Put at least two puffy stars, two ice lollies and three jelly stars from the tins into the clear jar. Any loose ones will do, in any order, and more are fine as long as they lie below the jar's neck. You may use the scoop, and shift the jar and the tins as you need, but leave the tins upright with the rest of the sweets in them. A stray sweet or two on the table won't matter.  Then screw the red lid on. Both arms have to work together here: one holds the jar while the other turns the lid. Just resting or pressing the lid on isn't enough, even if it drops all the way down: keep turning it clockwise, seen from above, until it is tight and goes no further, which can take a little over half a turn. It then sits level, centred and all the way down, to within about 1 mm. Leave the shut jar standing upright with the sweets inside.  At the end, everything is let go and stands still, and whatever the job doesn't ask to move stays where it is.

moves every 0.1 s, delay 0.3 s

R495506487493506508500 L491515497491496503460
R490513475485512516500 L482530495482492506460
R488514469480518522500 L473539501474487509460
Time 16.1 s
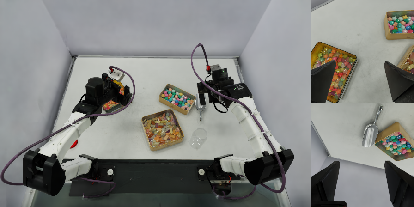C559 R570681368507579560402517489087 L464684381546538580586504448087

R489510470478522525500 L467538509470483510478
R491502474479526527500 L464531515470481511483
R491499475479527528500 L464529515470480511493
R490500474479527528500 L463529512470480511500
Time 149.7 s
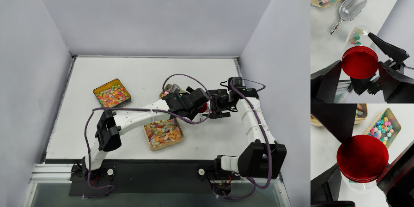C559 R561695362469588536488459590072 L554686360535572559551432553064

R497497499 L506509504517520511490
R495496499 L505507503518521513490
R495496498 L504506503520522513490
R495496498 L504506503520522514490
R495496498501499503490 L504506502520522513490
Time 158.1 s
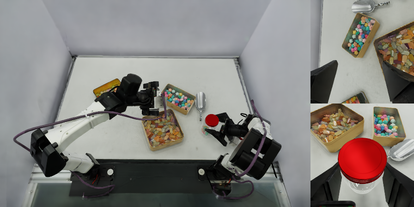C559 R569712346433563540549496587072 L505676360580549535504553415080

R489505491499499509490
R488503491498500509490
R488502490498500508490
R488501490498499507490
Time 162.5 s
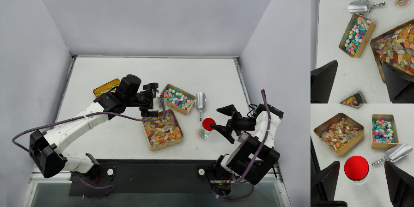C559 R571693345436568536550501587086 L505676358580550533503552414080

hold
hold
hold
hold
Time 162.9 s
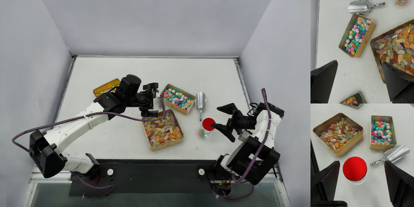C559 R571692346436568536549500587086 L505676358580550533503552414080

hold
hold
hold
hold
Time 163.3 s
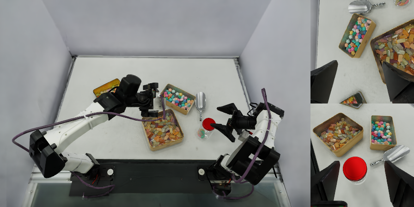C559 R571692346437568536549500587086 L505676358580550533503552414080

hold
hold
hold
hold
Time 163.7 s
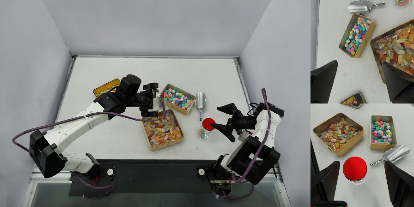C559 R571692346436568536549500587086 L505676358580550533503552414080

done
